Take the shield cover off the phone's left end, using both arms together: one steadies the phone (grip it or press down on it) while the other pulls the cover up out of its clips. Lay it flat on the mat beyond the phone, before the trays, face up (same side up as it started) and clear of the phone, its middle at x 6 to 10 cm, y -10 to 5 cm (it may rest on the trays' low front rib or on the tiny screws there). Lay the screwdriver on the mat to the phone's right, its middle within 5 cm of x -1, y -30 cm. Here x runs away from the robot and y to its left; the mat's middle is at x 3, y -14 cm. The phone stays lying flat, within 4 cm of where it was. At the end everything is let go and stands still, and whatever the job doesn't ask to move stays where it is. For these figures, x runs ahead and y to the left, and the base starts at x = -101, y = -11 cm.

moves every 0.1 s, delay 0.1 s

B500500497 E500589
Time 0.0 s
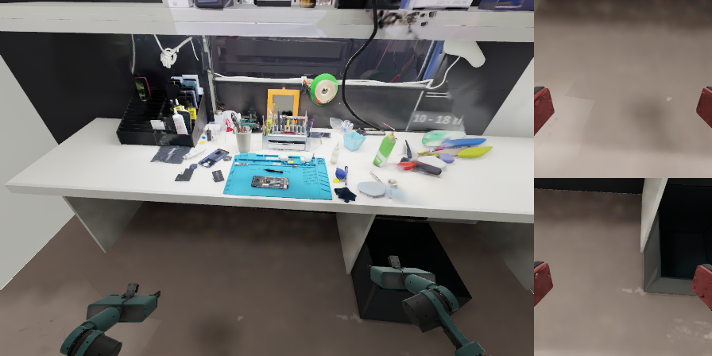C539 R601688358501574568600502497086e607639235 L398698340500574567600500500086e394641218 E500543

R501502498 L502499501 E500588
R501503497 L502499501 E500545
R501502498 L501499501 E500509
hold
R496490495495501508500 L511490497498507502500
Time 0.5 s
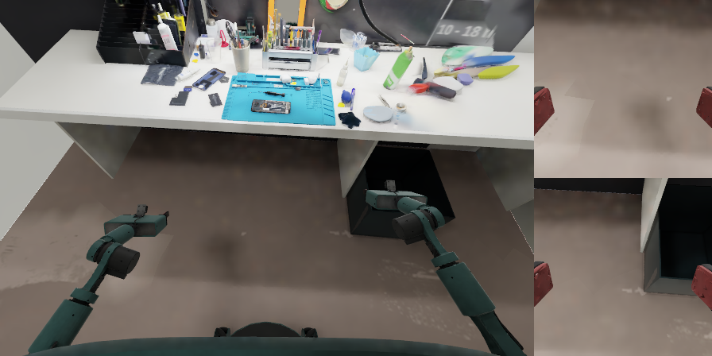C557 R601684356501574568600502497086e609634235 L398694339500574567600500500086e392636218 E500557

R492481490491501516500 L521483494495513505500
R488468488488503522500e530491517 L530475491493520508500
R485463484484504526500e534488522 L536470489492524509500
R482461484484505525500 L537468489492525509500
R478463483484507524500 L537468489491526510500
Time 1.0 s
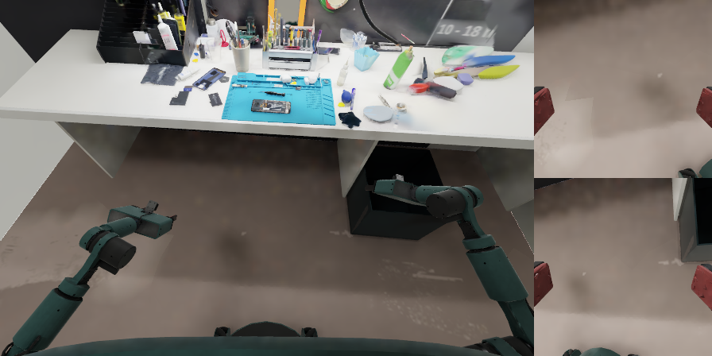C557 R594669348472583548591539485086e616631243 L414681334512583554592512462086e384635227 E500557

R473464483484509521500 L537468490491526510500
R469465484484511518500e490496520 L537467490492525509500
R463468484484513513500 L537466490492525509500
R459471483483515509500 L537466490491525510500
R452473483482517505500 L538466491491525510500
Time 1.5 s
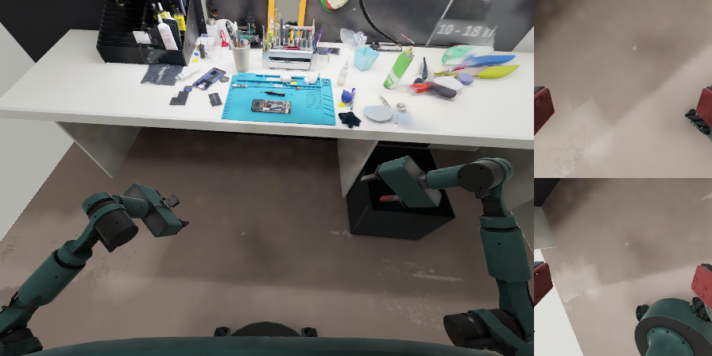C557 R576651339456584531567554449086e608629254 L433664327516594531561516422086e383630252 E500557

R448475484482519502500 L538466491492526509500
R442476484481521498500 L538465491492526509500
R438478483479522495500 L538466490492525509500
R434479483478523493500 L538465490492525509500
R431480483477524492500 L538465490491526509500
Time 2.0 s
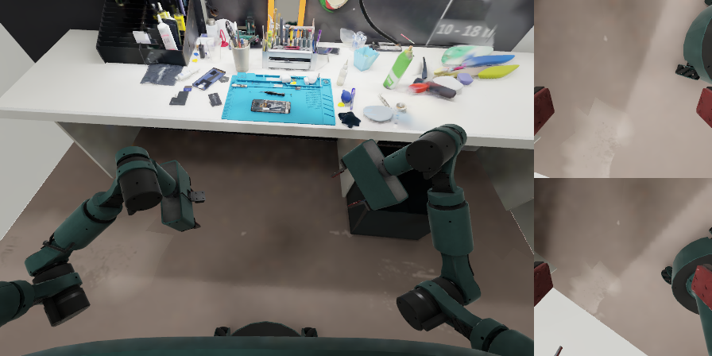C557 R546639330470594512537524410086e583621267 L453648320508599508515507401086e398619277 E500557

R441483485481519493500 L532471492493521508500
R453486488484515494500 L526477493495516506500e539480516
R476494494491508497500 L514488496497509503500e524492505
R493498498 L506496499
hold
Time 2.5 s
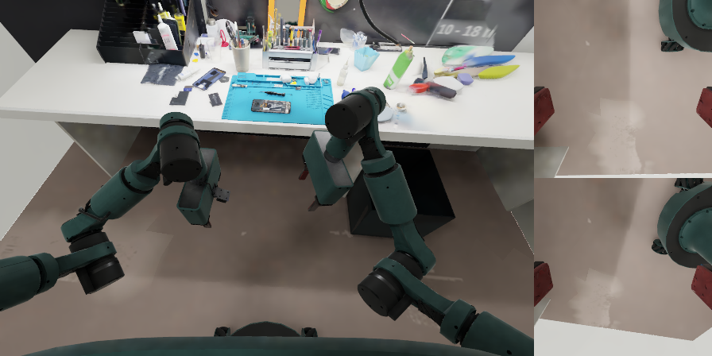C557 R526634326478598496517500401086e563609275 L464638317500600498490498401086e413610288 E500557

hold
B505500500
B510500500
B515500500
B518500500
B519500500
B519499500
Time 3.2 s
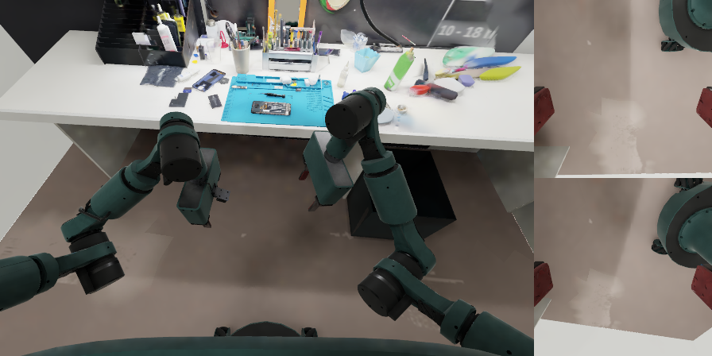C557 R526634326478598496517500401086e563609274 L464638317500600499490499401086e413610287 E500557

B519499500
B519499500
B519499500
B519499500
B519499500
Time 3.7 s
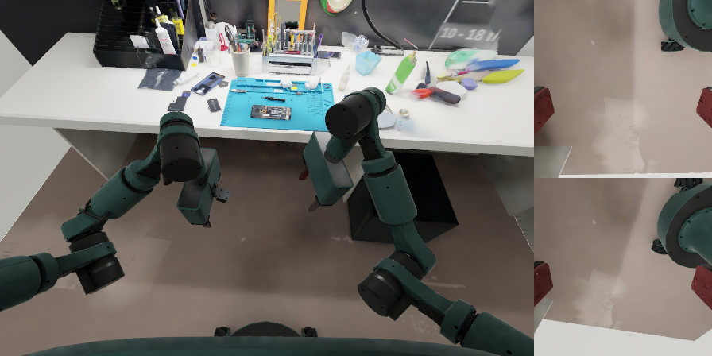C557 R526634326478598496517500401086e563609274 L464638317500600499490499401086e413610287 E500557

B519500500
B519500500
B519500500
B519499500
B519499500
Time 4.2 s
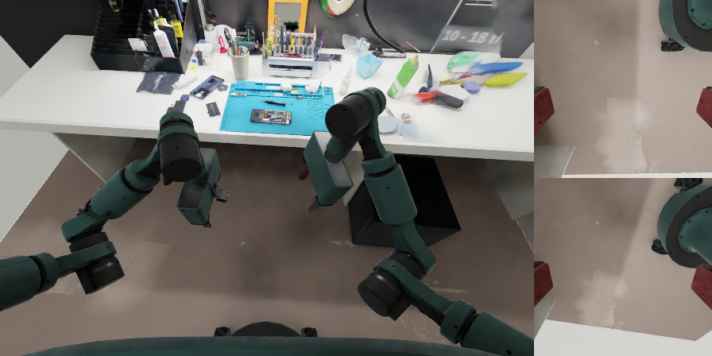C557 R526634326478598496517500401086e563609274 L464638317500600499490499401086e413610287 E500557

B519499500
B519499500
B519499500
B519499500
B519500500
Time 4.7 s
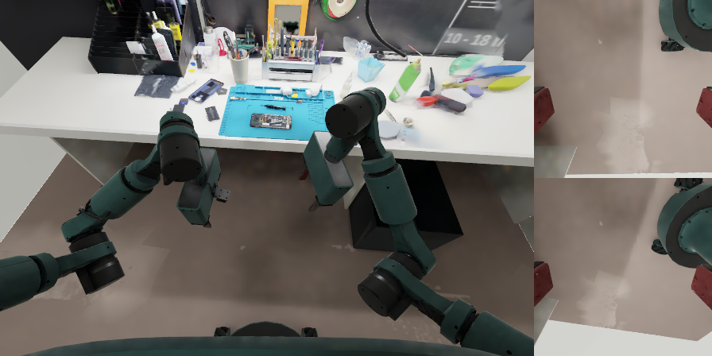C557 R526634326478598496517500401086e563609274 L464638317500600499490499401086e413610287 E500557

B519500500
B519499500
B519499500
B519499500
B519499500
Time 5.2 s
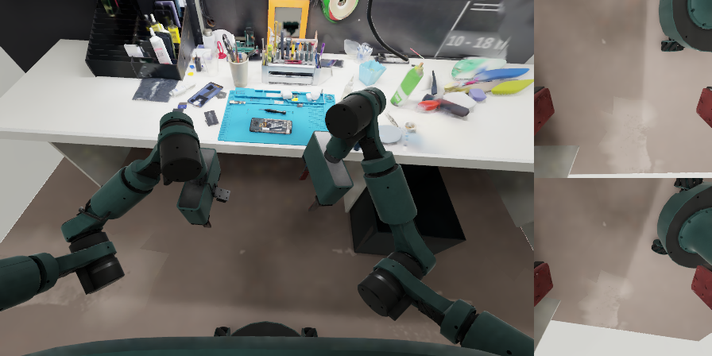C557 R526634326478598496517500401086e563609274 L464638317500600499490499401086e413610287 E500557

B519499500
B519500500
B519500500
B519500500
B519499500
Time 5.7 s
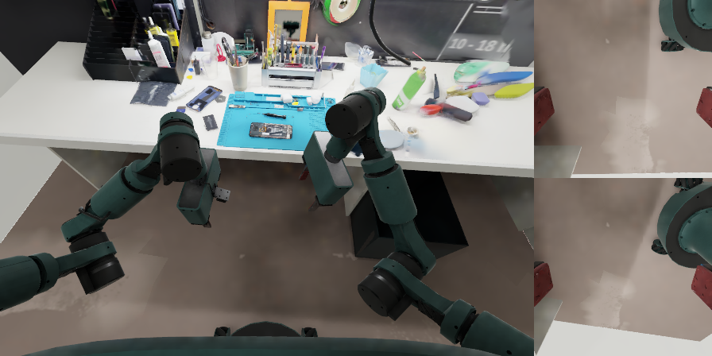C557 R526634326478598496517500401086e563609274 L464638317500600499490499401086e413610287 E500557

B519499500
B519499500
B519499500
B519499500
B519499500
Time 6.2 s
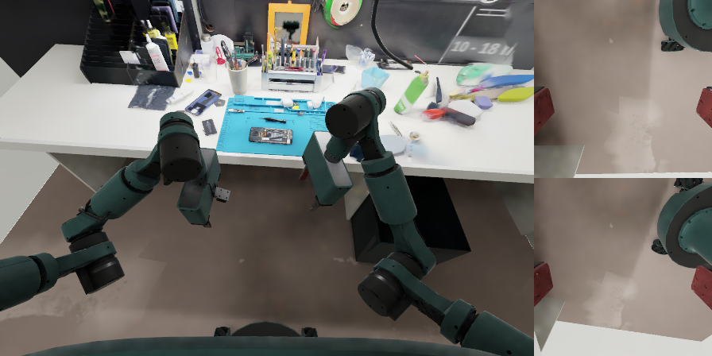C557 R526634326478598496517500401086e563609274 L464638317500600499490499401086e413610287 E500557

B518499500
B518500500
B518500500
B519500500
B519499500
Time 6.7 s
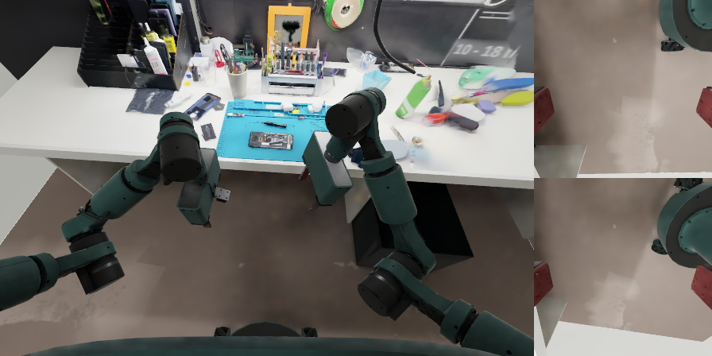C557 R526634326478598496517500401086e563609274 L464638317500600499490499401086e413610287 E500557

B519499500
B519499500
B519499500
B519499500
B519499500
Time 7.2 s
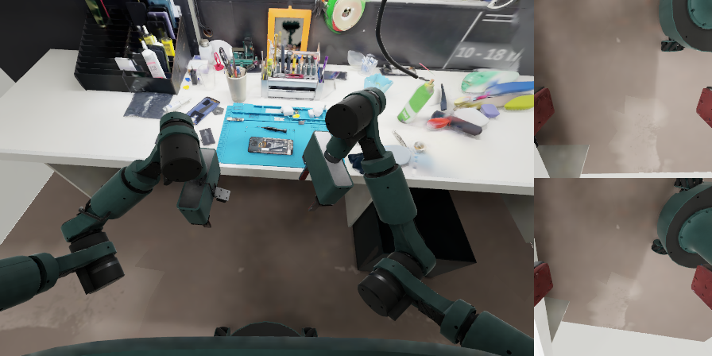C557 R526634326478598496517500401086e563609274 L464638317500600499490499401086e413610287 E500557

B519499500
B519500500
B519500500
B519500500
B519499500
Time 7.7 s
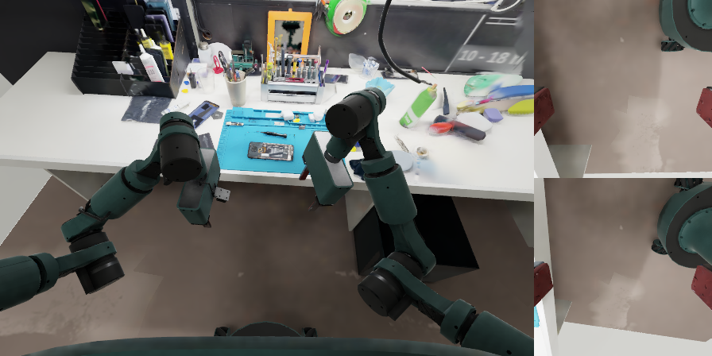C557 R526634326478598496517499401086e563609274 L464638317500600499490499401086e413610287 E500557

B519499500
B519499500
B519499500
B519499500
B519499500
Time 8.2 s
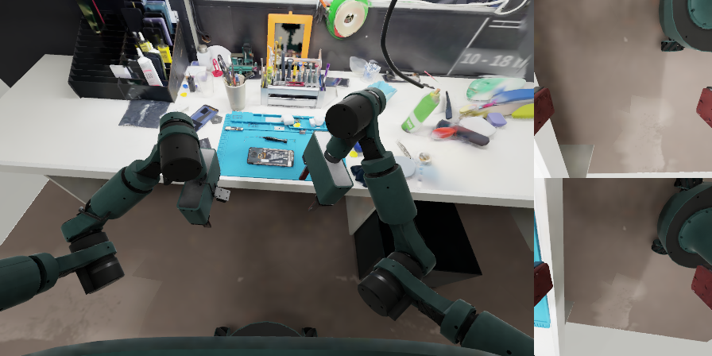C557 R526634326478598496517499401086e563609274 L464638317500600499490499401086e413610287 E500557

B519499500
B519500500
B519500500
B519500500
B519499500
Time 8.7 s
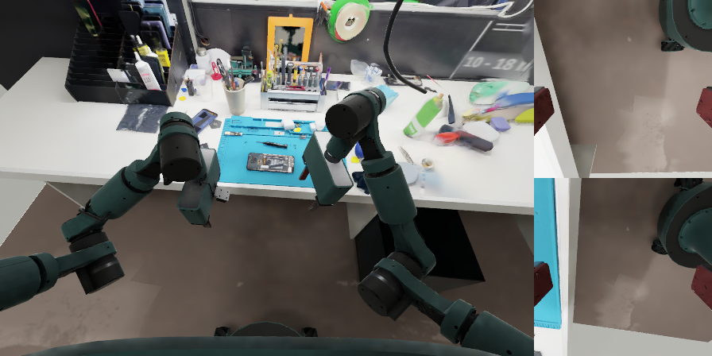C557 R526634326478598496517499401086e563609274 L464638317500600499490499401086e413610287 E500557

B519499500
B519499500
B519499500
B519499500
B519499500
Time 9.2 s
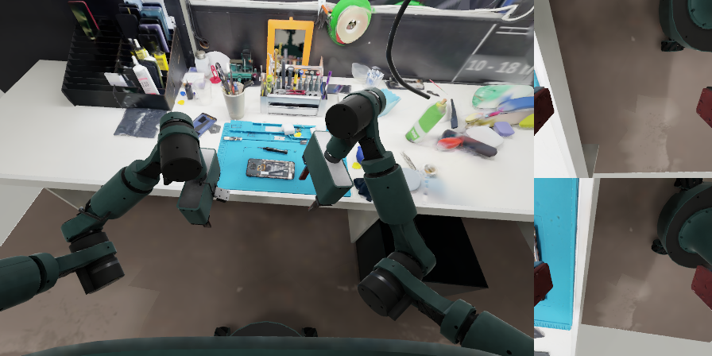C557 R526634326478598496517499401086e563609274 L464638317500600499490499401086e413610287 E500557

B519500500
B519500500
B519500500
B519499500
B519499500
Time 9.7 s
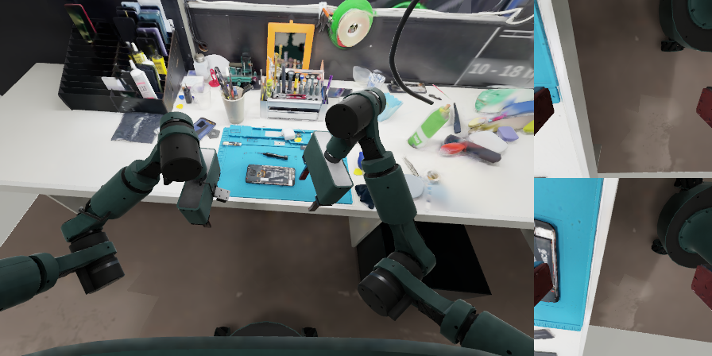C557 R526634326478598496517499401086e563609274 L464638317500600499490499401086e413610287 E500557

B519499500
B518499500
B518499500
B518499500
B519499500
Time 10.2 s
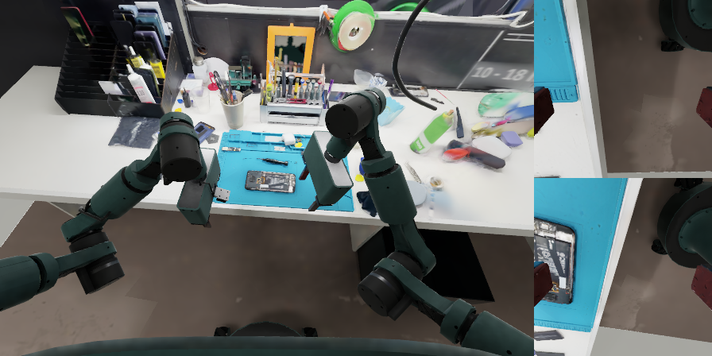C557 R526634326478598496517499401086e563609275 L464638317500600499490499401086e413610287 E500557

B519500500
B519500500
B519500500
B519499500
B519499500
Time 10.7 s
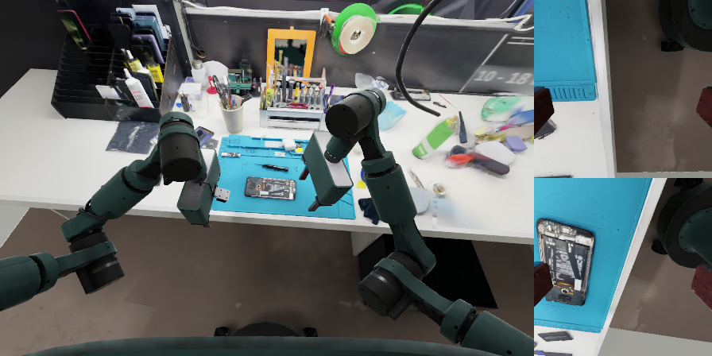C557 R526634326478598496517499401086e563609274 L464638317500600499490499401086e413610287 E500557

B519499500
B519499500
B519499500
B519499500
B519499500
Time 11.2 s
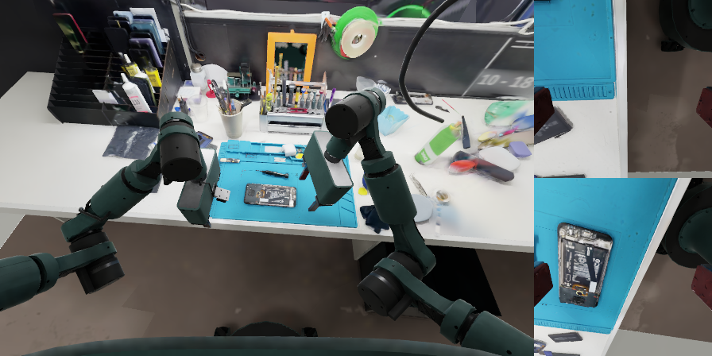C557 R526634326478598496517499401086e563609274 L464638317500600499490499401086e413610287 E500557

B519500500
B519500500
B519500500
B519499500
B519499500
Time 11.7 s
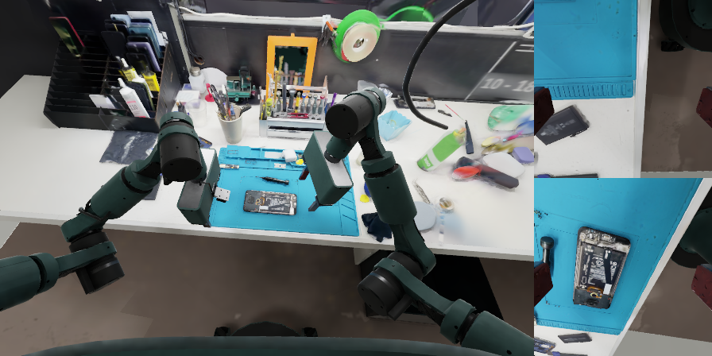C557 R526634326478598496517499401086e563609274 L464638317500600499490499401086e413610287 E500557

B519499500
B519499500
B519499500
B519499500
B519499499
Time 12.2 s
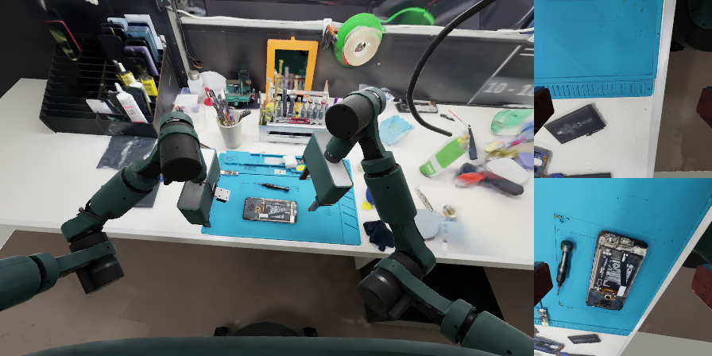C557 R526634326478598496517499401086e563609274 L464638317500600499490499401086e413610287 E500557

B519500500
B519500500
B519500500
B519499500
B519499500
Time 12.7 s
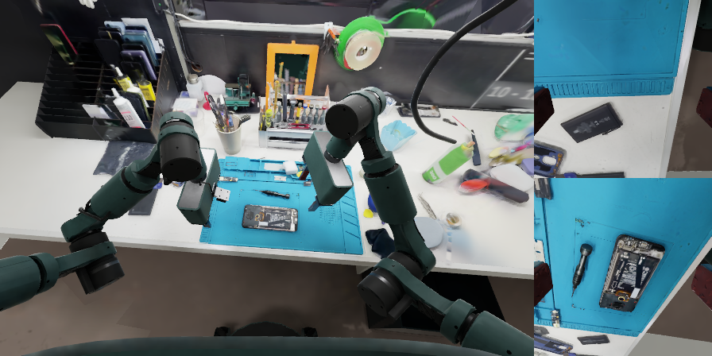C557 R526634326478598496517499401086e563609274 L464638317500600499490499401086e413610287 E500557

B519499500
B519499500
B519499500
B519499500
B519499500
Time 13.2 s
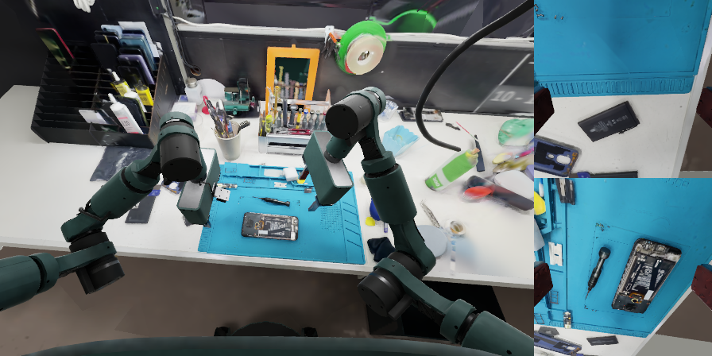C557 R526634326478598496517499401086e563609274 L464638317500600499490499401086e413610287 E500557

B514500500
B508500500
hold
hold
hold
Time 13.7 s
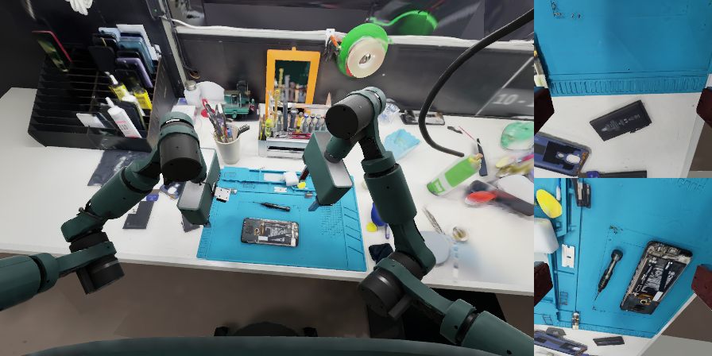C557 R526634326478598496517499401086e562609273 L464638317500600499490499401086e413610287 E500557

R482508503501508501460
R465516505501516503460
R452525505500520505460
R447531507500523505478
R463531504500518503491
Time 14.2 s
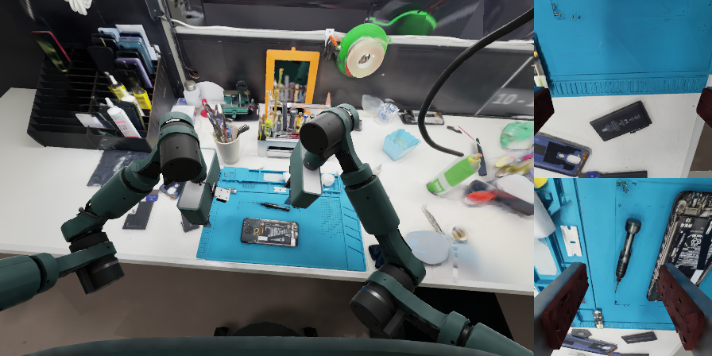C557 R508644329472596504486501401036e557610268 L464638317500600499490499401086e413610287 E500557

R482530501500513502500
R494517500500507501500
R499505499
hold
hold
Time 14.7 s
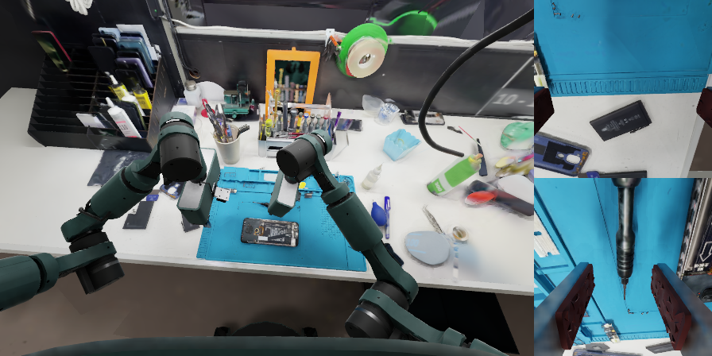C557 R504652329472596507475500403034e554612263 L464638317500600499490499401086e413610287 E500557

hold
R499507499
R499515499500499500500
R500516499
R500514500
R500509500
R500506500
